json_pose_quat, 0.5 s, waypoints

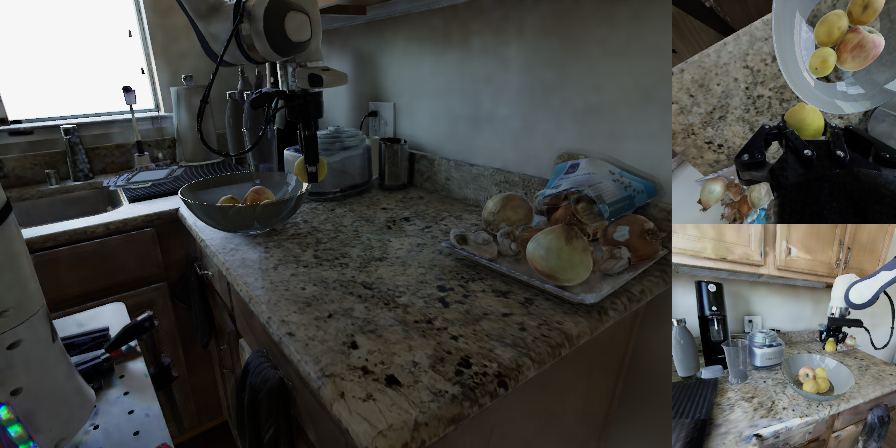R 513 216 139, 3 0 -100, 43 90 1, 57. Camera 112 -483 345, 51 78 -37, 83 -56 -4
{"arm": {"position": [0.513, 0.216, 0.139], "rotation": [0.013, 0.222, 0.975, 0.001], "gripper": 0.057}}

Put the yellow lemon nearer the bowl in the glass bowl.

{"arm": {"position": [0.504, 0.331, 0.123], "rotation": [-0.002, 0.168, 0.986, -0.003], "gripper": 0.016}}
